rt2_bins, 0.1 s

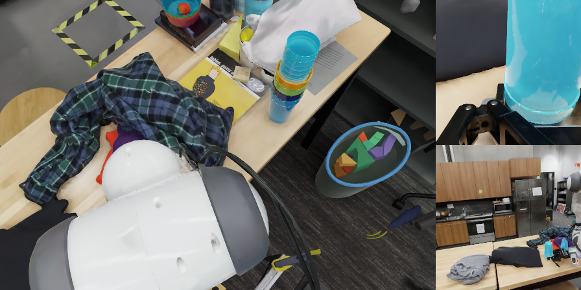R 37 448 12, -64 65 -41, 71 70 0, 74. Camera 123 149 909, 30 26 -92, 65 -76 0

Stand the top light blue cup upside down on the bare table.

0 128 128 128 128 128 128 158
